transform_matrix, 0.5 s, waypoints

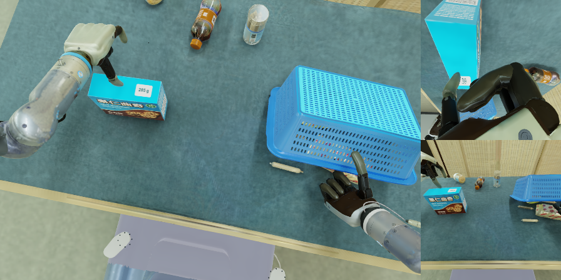R 394 -278 143, 100 0 3, 3 0 -100, 94, tips -38 77 131, -45 156 135, -43 83 84, -52 90 63, -65 85 49. L 505 265 161, 10 -47 -88, 98 19 1, 99, tips 14 70 139, 29 156 149, 27 82 90, 50 87 92, 55 81 62. Camera 223 10 805, 22 2 -97, 21 -98 3
right matrix: -0.001 0.026 1.000 0.394 -1.000 0.003 -0.001 -0.278 -0.003 -1.000 0.026 0.143; gripper: 0.094; thumb: -0.038 0.077 0.131; index: -0.045 0.156 0.135; middle: -0.043 0.083 0.084; ring: -0.052 0.090 0.063; little: -0.065 0.085 0.049
left matrix: -0.162 0.982 0.096 0.505 0.865 0.188 -0.465 0.265 -0.475 0.008 -0.880 0.161; gripper: 0.099; thumb: 0.014 0.070 0.139; index: 0.029 0.156 0.149; middle: 0.027 0.082 0.090; ring: 0.050 0.087 0.092; little: 0.055 0.081 0.062

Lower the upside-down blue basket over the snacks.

right matrix: -0.007 -0.034 0.999 0.368 -1.000 0.008 -0.006 -0.277 -0.008 -0.999 -0.034 0.084; gripper: 0.101
left matrix: -0.160 0.982 0.097 0.505 0.865 0.187 -0.465 0.265 -0.475 0.009 -0.880 0.161; gripper: 0.096
